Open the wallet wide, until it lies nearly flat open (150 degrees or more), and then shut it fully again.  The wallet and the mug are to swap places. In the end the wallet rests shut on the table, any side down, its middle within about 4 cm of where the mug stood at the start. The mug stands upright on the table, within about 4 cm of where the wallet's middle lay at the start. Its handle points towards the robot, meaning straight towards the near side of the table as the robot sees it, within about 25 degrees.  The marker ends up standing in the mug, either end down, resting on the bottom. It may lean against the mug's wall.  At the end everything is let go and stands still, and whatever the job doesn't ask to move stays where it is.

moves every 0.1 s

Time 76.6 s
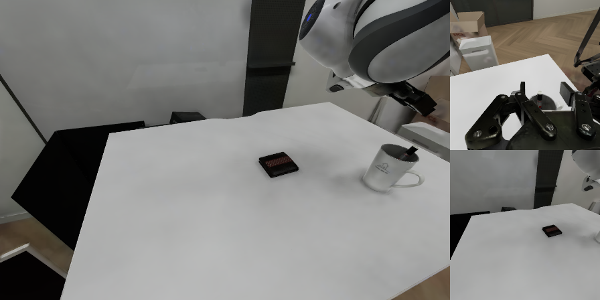C538 R614543351588547503501503400060e592439261

R496494490496501504500
R498504490496501504500
R498507489495501503500
R498507489495501503500
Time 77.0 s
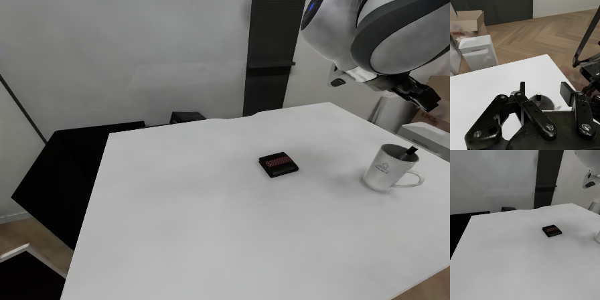C538 R614542350588548502501502400060e593438260

R498505491496501503500
R499503495498501502500
R500500497
hold
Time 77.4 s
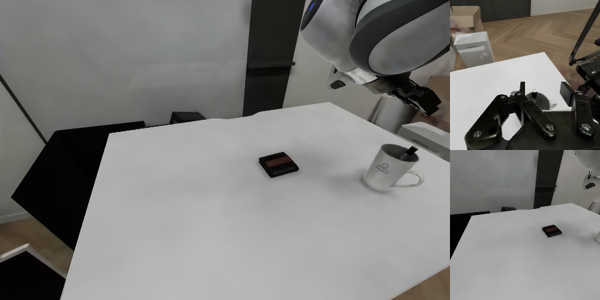C538 R613543348587549500500500400060e593438260

hold
hold
hold
hold
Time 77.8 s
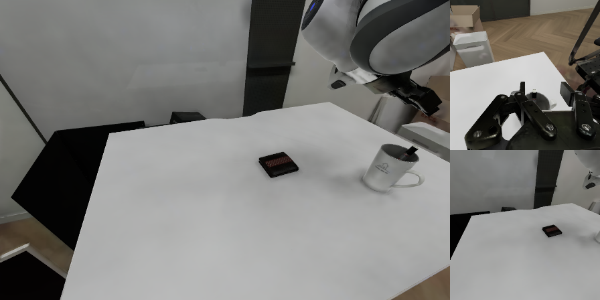C538 R614543348587549500500499400060e593438260

hold
hold
hold
hold
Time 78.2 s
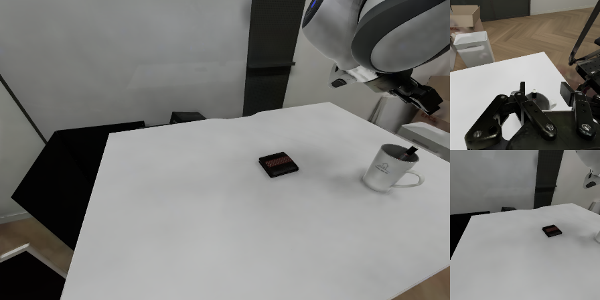C538 R614543348587550500500500400060e594437260

hold
hold
hold
hold
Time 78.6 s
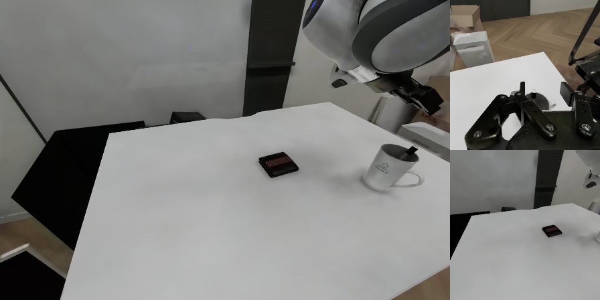C538 R614543348587550500500500400060e594437260

hold
hold
hold
hold
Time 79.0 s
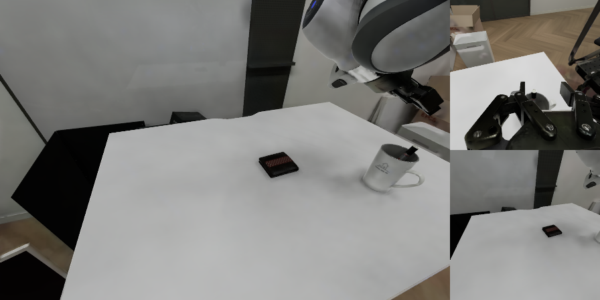C538 R614543348587550500500500400060e594437260

hold
hold
hold
hold
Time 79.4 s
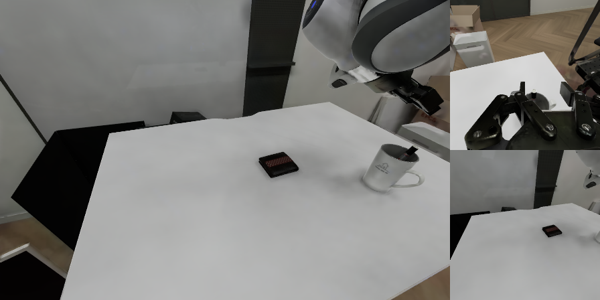C538 R614543348587550500500500400060e594437260

done
